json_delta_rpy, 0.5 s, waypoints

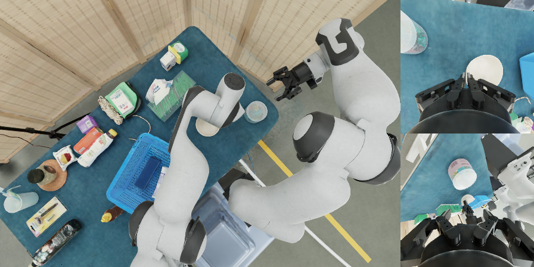R 306 -611 189, 14 86 -50, -82 38 43, 85. L 379 -375 93, -6 16 -98, -6 98 17, 5. Camera 288 -201 1016, 8 -6 -99, -62 -79 0

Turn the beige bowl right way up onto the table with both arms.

{"right": {"position": {"x": -26.2, "y": -28.4, "z": -8.2}, "rotation": {"roll": -8.6, "pitch": -9.7, "yaw": -1.1}}, "left": {"position": {"x": 16.5, "y": 7.7, "z": -23.9}, "rotation": {"roll": 2.2, "pitch": -2.6, "yaw": 1.0}, "grip": 0.00}}
